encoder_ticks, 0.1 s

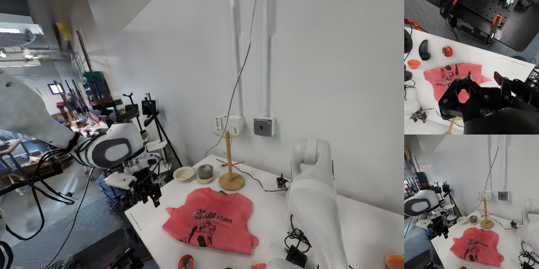R joints 8 -14 16 -159 -3 143 -1, 347 127 191, 0 -11 -99, -45 89 -10, 68. Camera 316 -405 632, 49 80 -35, 81 -56 -15
2140,1888,2227,242,2016,3672,2040,68

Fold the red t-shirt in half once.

2128,1926,2236,239,1980,3725,2051,68
